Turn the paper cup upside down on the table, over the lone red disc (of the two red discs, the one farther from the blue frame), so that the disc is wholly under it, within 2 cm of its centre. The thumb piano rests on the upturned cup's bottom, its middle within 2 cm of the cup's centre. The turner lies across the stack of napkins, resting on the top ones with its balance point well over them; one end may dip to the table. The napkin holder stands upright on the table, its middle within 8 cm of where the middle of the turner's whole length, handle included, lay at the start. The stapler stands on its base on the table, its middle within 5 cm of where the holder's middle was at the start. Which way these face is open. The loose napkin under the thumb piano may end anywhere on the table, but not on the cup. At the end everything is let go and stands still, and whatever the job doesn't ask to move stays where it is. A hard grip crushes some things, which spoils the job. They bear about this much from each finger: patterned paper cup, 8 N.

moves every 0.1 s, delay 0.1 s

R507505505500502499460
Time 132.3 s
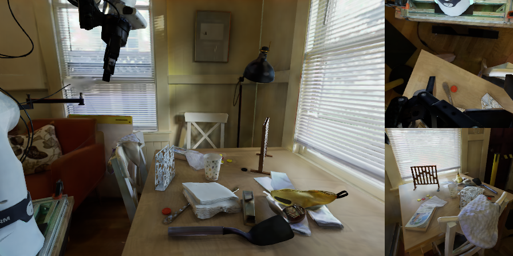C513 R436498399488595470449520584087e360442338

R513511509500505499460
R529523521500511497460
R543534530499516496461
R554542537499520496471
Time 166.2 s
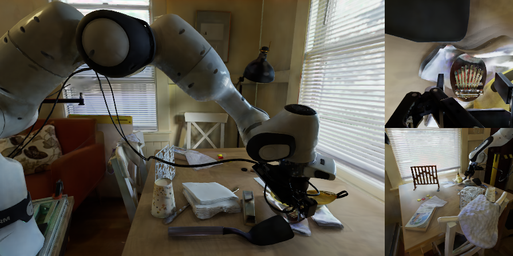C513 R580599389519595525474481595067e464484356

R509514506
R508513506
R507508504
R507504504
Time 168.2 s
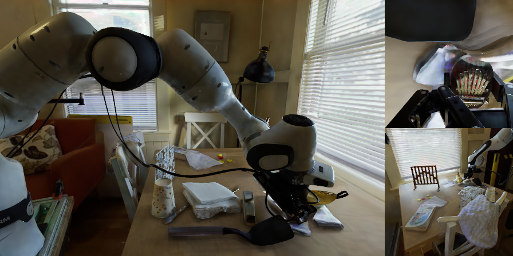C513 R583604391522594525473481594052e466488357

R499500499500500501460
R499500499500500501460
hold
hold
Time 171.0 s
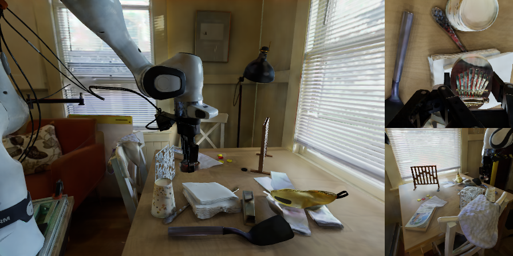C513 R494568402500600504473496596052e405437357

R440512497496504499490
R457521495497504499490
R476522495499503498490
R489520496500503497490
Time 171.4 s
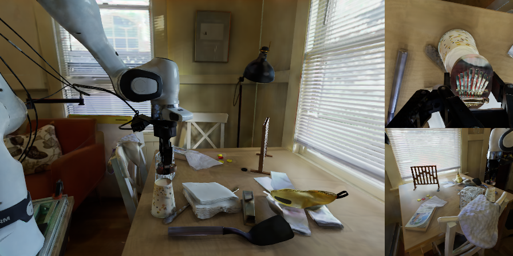C513 R476573402498600499473500596052e396436355

R496516498500503497490
R498514500500503497490
R499512501501503497490
R499512501501503497490
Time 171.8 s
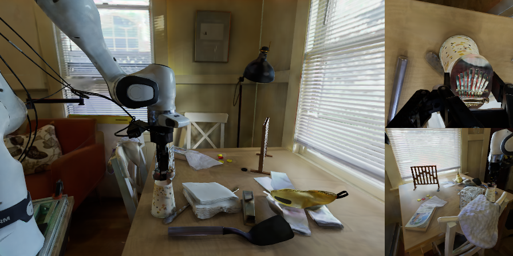C513 R475576402499600499474500596052e397436356

R499509501501503497490
R499507500500503498490
R499505500500503498490
R499504500500503498490
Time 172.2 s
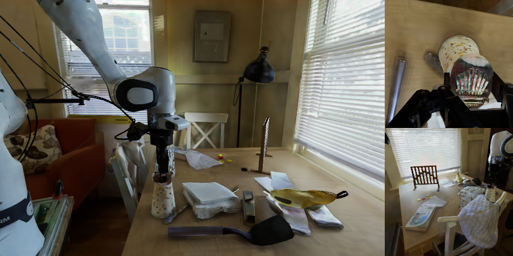C513 R475577402499600499474500596052e398436356

R499503501500503497490
R500503501501503497490
R499503500
R498503500
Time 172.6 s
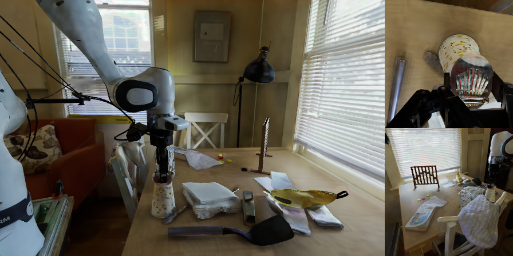C513 R475578402500600500476500597052e398436356

R498501500
hold
hold
hold
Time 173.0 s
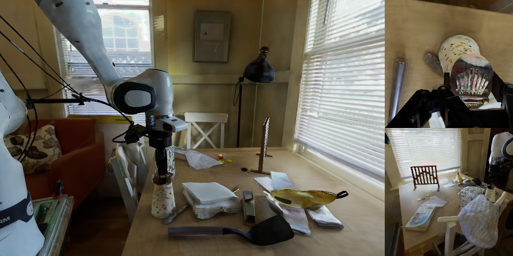C513 R475579402501600500476500597052e398436356

hold
R500499500500500500522
R500499500500500500522
R500499500500500500522
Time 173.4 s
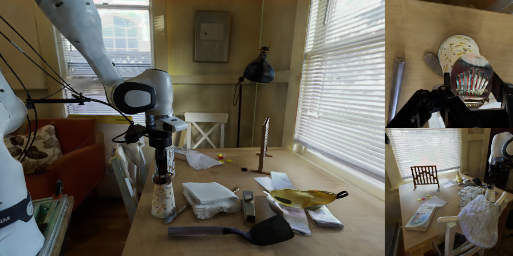C513 R475579402501600500476500597055e398436356

R500499500500500500516
R500499500500500500507
hold
hold
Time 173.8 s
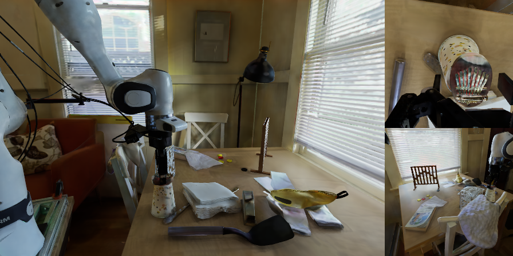C513 R475578402501600500476500597074e398436356

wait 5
R500489499
R500478499
R502462497
R504450495
R515460487500503501500
R525475480500505502500
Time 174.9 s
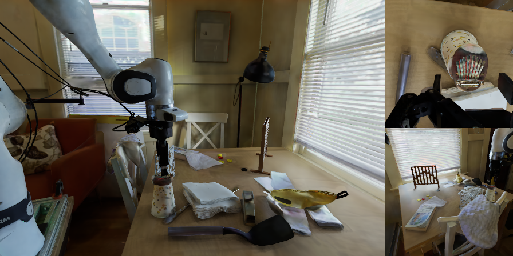C513 R477567401503600499478501597074e392435354

R542492466500508503500
R557504454500510503500
R570510446500511503500
R577515444499510504500
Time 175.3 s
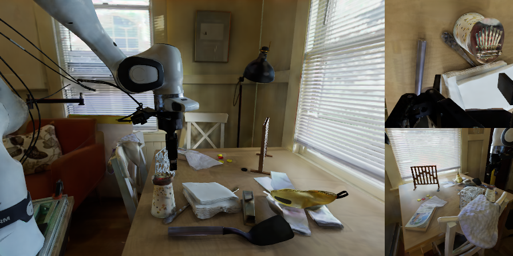C513 R490563390504600501490500599074e394436352

R578526447499510504500
R577535450499509504500
R564541461499506504500
R552544471500504503500
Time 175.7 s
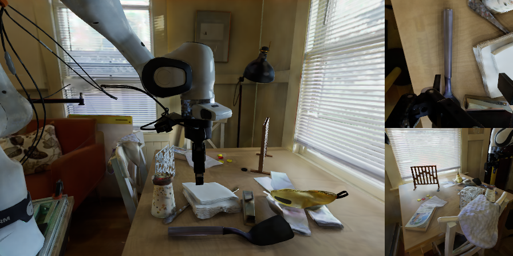C513 R507567376503600500502500600074e407437353

R535535484
R522524492
R514514496
R510507497500497500500
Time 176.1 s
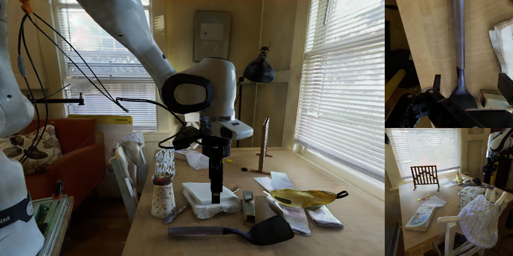C513 R516575371501600500507500600074e420441354

R507505497
R503504497
R501504498
R500502500
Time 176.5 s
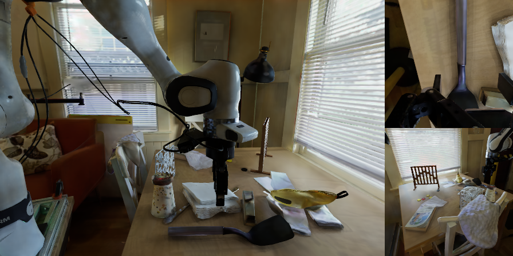C513 R518576370501600500504500600074e422442354

hold
R499500502
hold
hold
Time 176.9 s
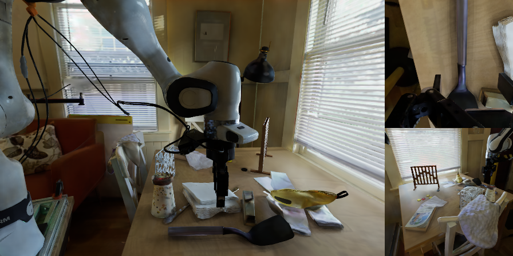C513 R518577371501600500504500600074e423442354

hold
hold
R499508499500500500476
R499516500500500500476
R499533500500500501478
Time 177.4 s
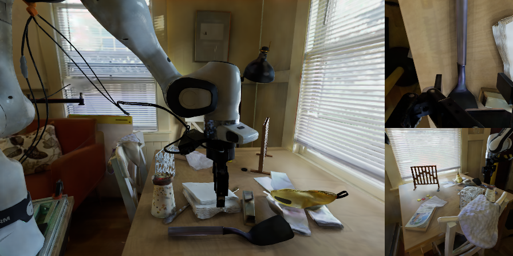C513 R519577371501600500504500600062e425443354

R498547500500499501488
R498552500
R498552500
R498543500
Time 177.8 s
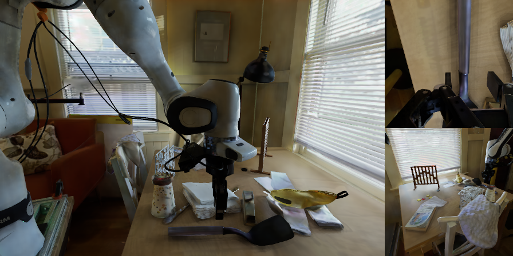C513 R518591371501600500504500600050e431447355

R498534500
R499525499
R499519499
R499515499
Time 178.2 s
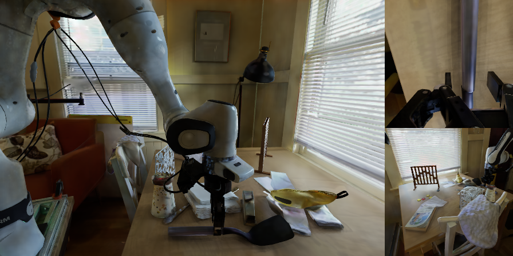C513 R517600371500600500504500600050e437451356

R499513499
R500509499
R500506499
R501503499
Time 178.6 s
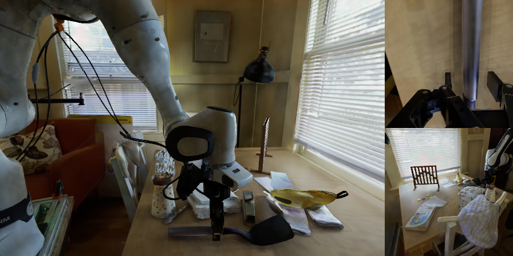C513 R517603371500600500504500600050e440453357

hold
hold
hold
R501500499499499500460
R500500499499500500460
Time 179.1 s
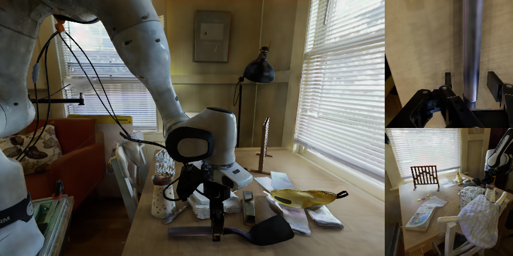C513 R517603371500600500503500600049e440453357

R500500499500500500460
R500500499500500500463
R500500499500500500472
R500500499500500500480
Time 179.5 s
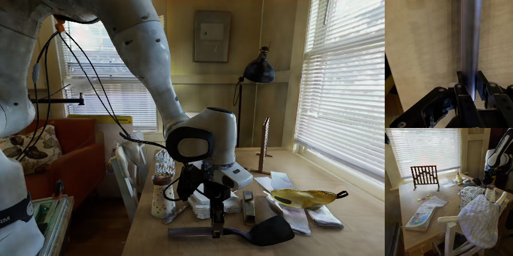C513 R517603371500600500503500600020e440453357

R500500499500500500480
R500500499500500500480
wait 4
R499492500
R499483501
R499460501
R498438501
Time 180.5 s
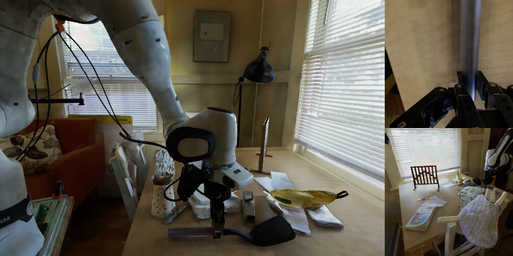C513 R518602371501600500503500600020e438451356

R496429506500496501490
R493427511499492501490
R489445522499482503490
R486463532499474504490
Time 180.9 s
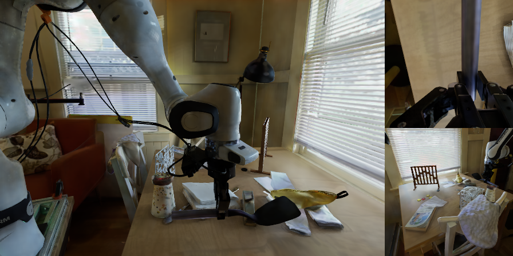C513 R520587372502600500498500600020e431447356

R486480540498468504490
R488490542498465504490
R490494545497463504490
R492496547497463505490
